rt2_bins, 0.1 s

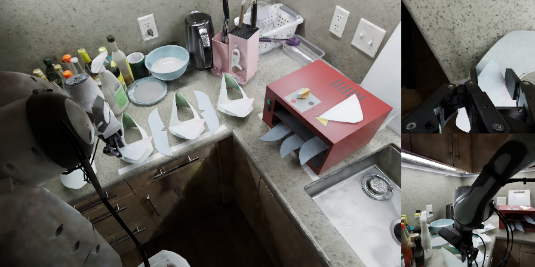R 515 252 75, -1 -1 -100, 100 6 -1, 39. Camera -11 -174 862, 60 13 -79, 8 -99 -10

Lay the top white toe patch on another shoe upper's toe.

0 128 128 128 128 128 128 255
